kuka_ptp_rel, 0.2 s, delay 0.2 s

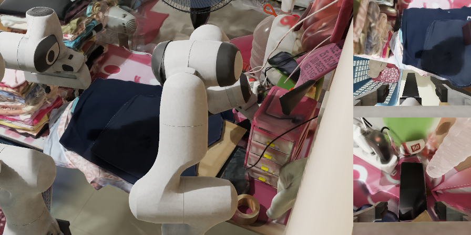R joints 13 32 -21 -122 -24 159 108, 583 -340 80, 10 -34 -93, -73 -66 16, 77. L joints 0 -39 0 -159 -1 119 44, 327 225 313, -1 -1 -100, 2 -100 1, 78. Camera -580 -341 1228, 68 15 -72, 22 -98 0

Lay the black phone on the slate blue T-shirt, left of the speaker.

R: PTP_REL {A1 -0.09, A2 0.60, A3 -0.11, A4 -0.24, A5 -0.11, A6 0.88, A7 0.23}
R: GRIP(78.0)
